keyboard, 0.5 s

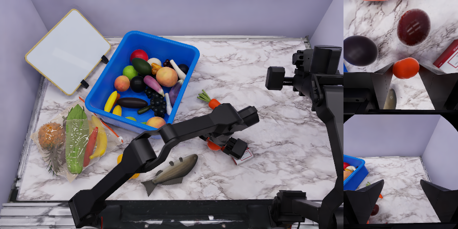R 358 667 517, 3 63 77, 100 0 -4, 86. L 156 918 405, -2 99 16, 84 10 -53, 46. Camera 948, 0 87 49, 100 0 0

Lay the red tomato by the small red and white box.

L> z19
